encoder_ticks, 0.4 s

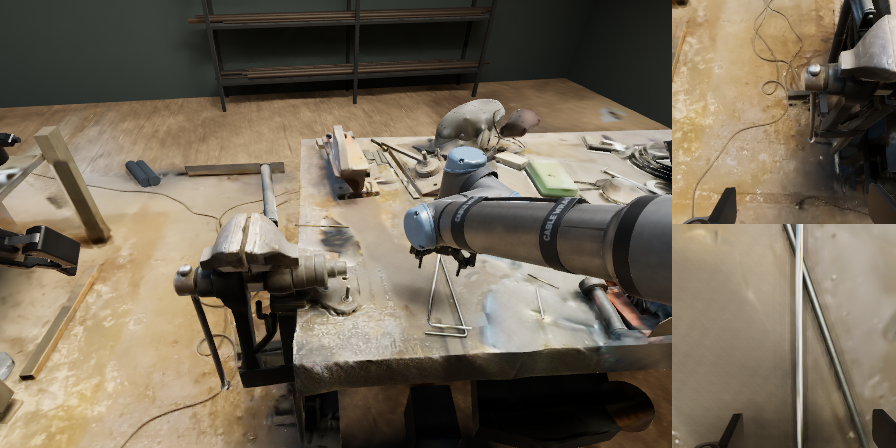R joints -76 -110 -101 -58 90 42, 599 -298 54, 2 0 -100, -46 -89 0, 87. L joints -46 -53 -109 -85 70 42, 378 368 387, 49 1 -87, -3 -100 -2, 88. Camera 5 60 712, 77 -13 -62, -17 -99 0
1186,797,894,1391,3070,2520,87,1530,1440,804,1081,2848,2529,88

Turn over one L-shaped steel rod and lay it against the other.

1183,774,900,1396,3075,2530,87,1530,1440,804,1081,2848,2529,88
